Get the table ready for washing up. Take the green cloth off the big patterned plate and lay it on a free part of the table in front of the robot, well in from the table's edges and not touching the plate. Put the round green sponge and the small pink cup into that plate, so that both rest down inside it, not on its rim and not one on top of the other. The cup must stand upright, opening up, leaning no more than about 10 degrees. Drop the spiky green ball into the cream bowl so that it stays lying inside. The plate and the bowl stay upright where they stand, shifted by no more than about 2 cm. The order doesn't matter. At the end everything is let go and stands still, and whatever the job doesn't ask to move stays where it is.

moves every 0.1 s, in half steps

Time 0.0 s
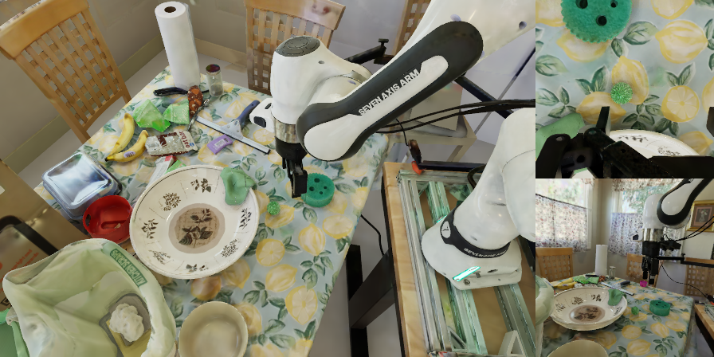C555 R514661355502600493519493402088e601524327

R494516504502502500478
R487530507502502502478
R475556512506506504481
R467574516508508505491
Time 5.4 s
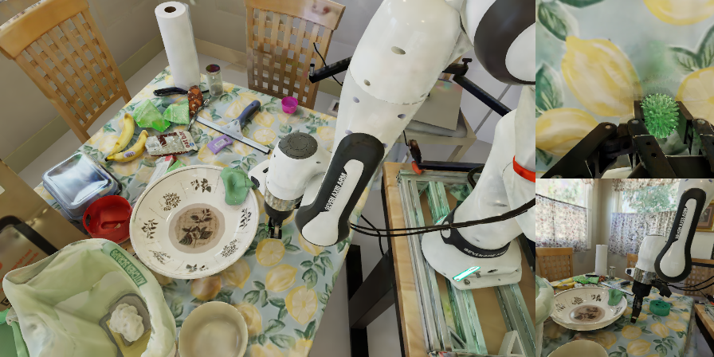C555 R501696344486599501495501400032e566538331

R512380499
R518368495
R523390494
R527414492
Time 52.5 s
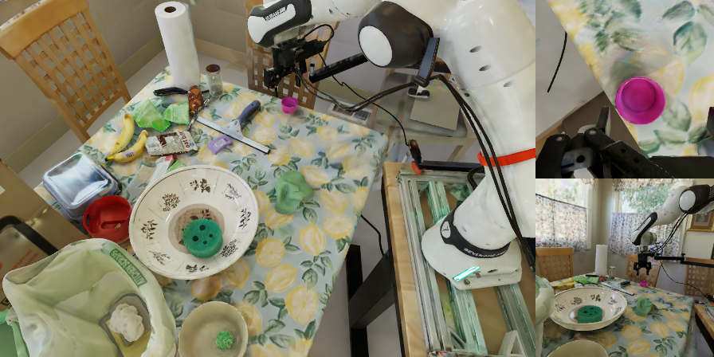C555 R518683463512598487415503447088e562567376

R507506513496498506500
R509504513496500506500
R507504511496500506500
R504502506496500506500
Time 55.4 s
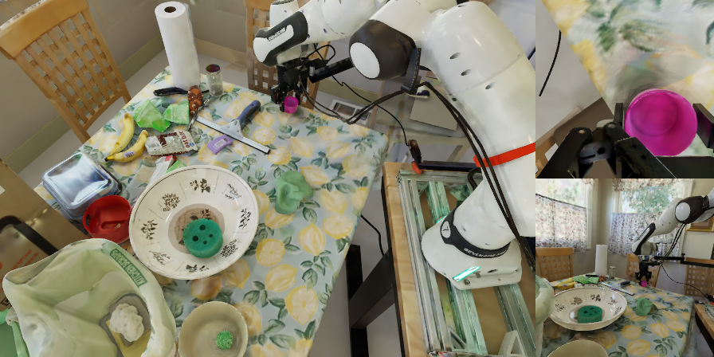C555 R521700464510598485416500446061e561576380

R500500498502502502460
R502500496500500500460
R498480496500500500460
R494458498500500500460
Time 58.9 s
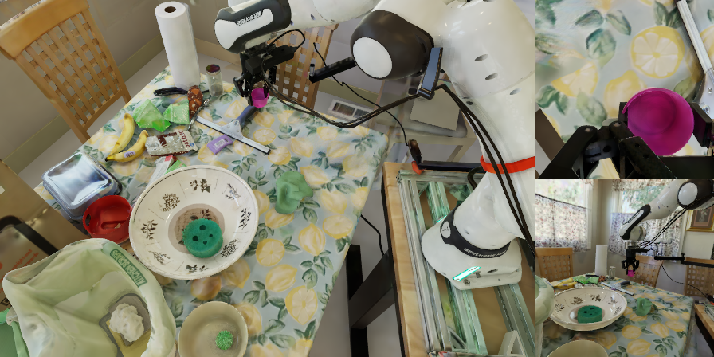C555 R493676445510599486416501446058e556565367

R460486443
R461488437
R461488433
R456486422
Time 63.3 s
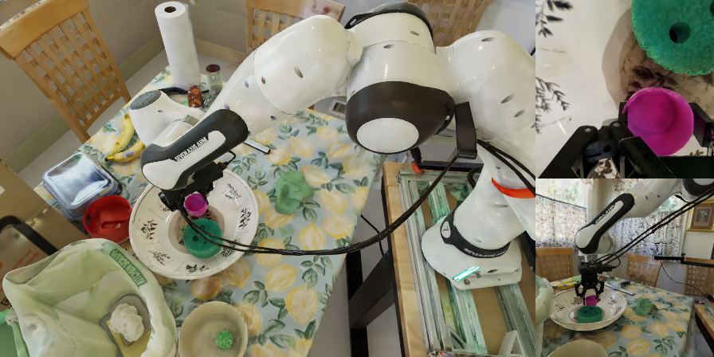C555 R451694358513598487416504445058e540567335

R481530493497504508490
R481524493497504508490
R481518493497504508490
R483514493497504508490
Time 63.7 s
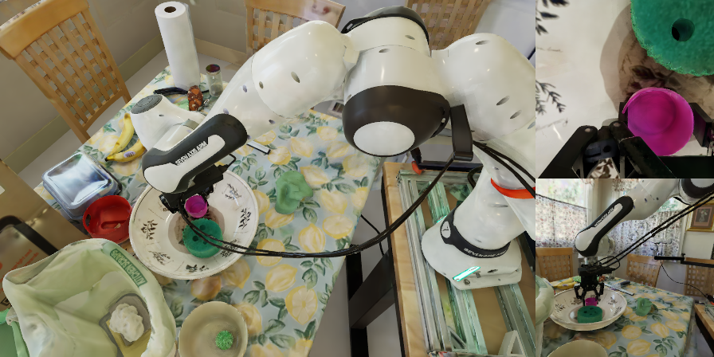C555 R451696358513598487416503445058e540568335

R483512493497504508490
R486510493498502506490
R492508495498502504520
R496504500498500502520
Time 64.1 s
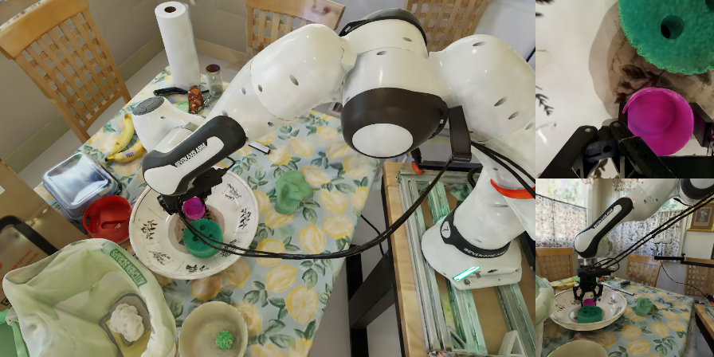C555 R449697357510599486415501447061e539569335

R498502500498500502520
R500502500500498500513
hold
hold
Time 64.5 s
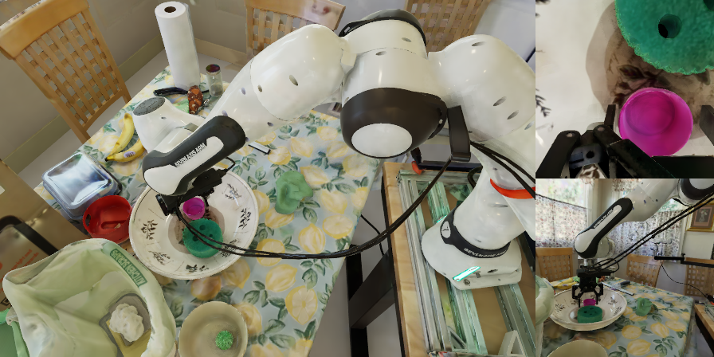C555 R448697357509599486415500447077e540569335

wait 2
R502478502
R502458502
R506416500
R514378497
R531352486498498496510
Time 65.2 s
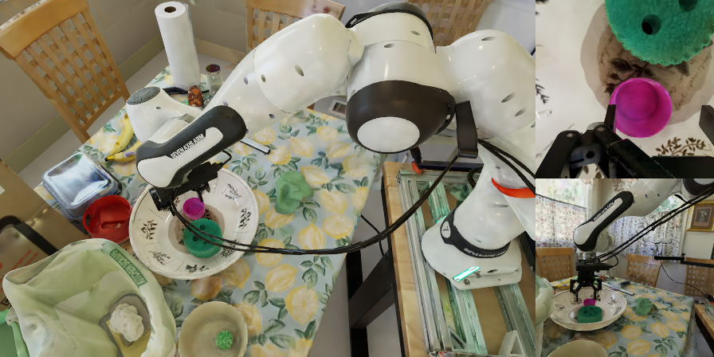C555 R445688357507599485415498447079e542565335

R550340478500500494510
R573350465503500492508
R592364453503500490500
R592398455505502490500
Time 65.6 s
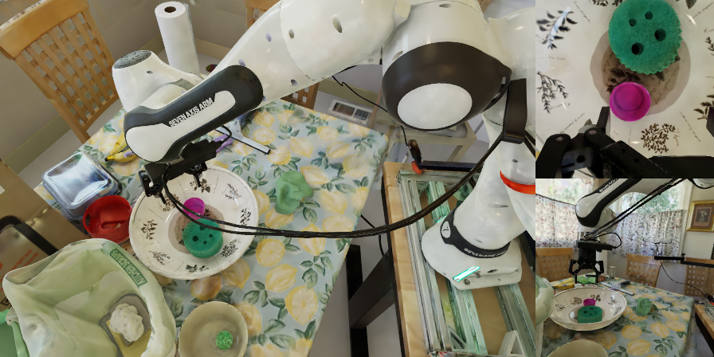C555 R448667352506599484416496445087e549553332

R585426464505504490500
R572458479505504490500
R559480492505504490500
R548490500505504492500
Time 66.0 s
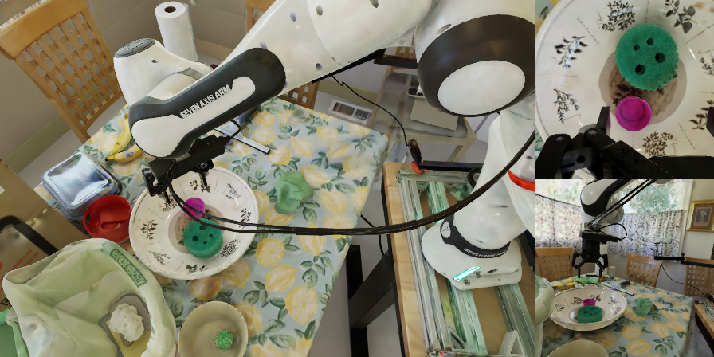C555 R453661348507598484417497445087e555547330

R540494503505504492500
R534492503505504492500
R532490502504504494500
R526488500502504494500
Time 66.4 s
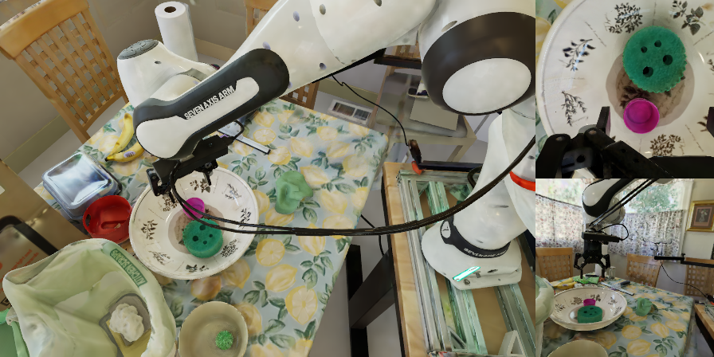C555 R456661349508599485416499446087e556546330

R520490500
R512492499
R506498500
hold
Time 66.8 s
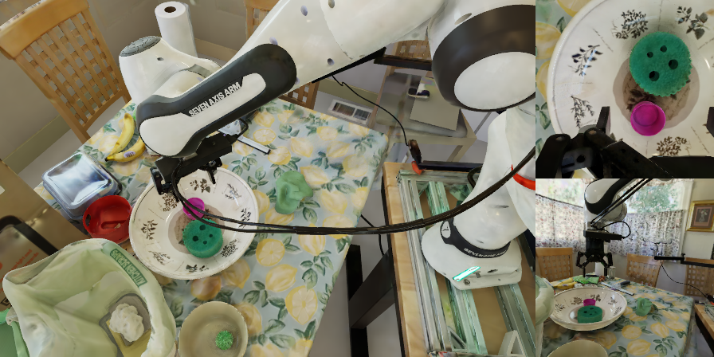C555 R458659348510598485415500447087e558544330

R498504500
R496504500
R496502500
R496502502
R496502502
R496502502
R496502502
R496502502
R496502502
R496502502
R496502502
R496502502
R494502502
R494502502
R496500500
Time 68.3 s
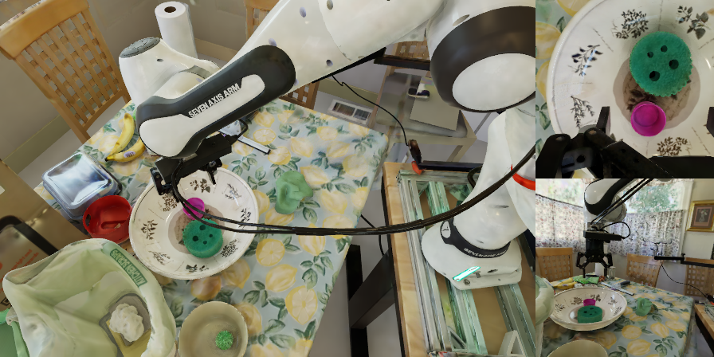C555 R458660348510598485415500447087e557544330

hold
hold
hold
hold
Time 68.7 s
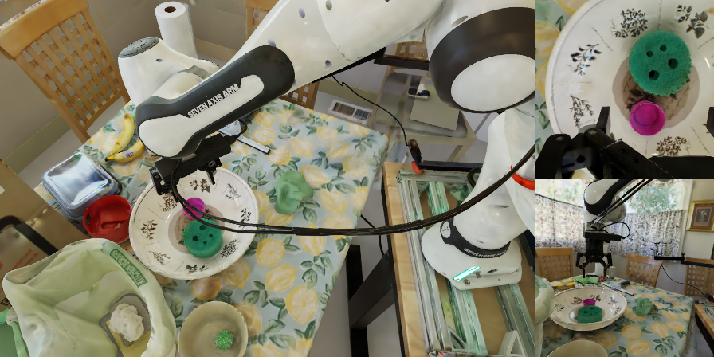C555 R458660349510598485415500447087e557545330

hold
hold
hold
hold
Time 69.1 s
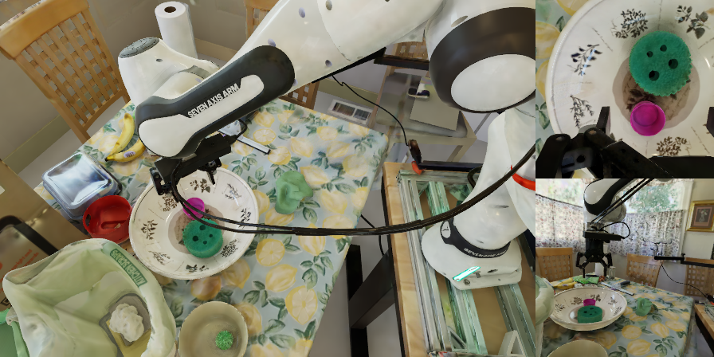C555 R458660348510598485415500447087e557545330

hold
hold
hold
hold
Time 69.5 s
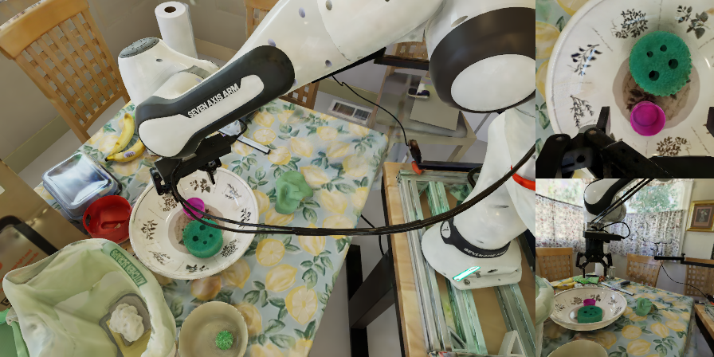C555 R458660348510598485415500447087e557545330

done
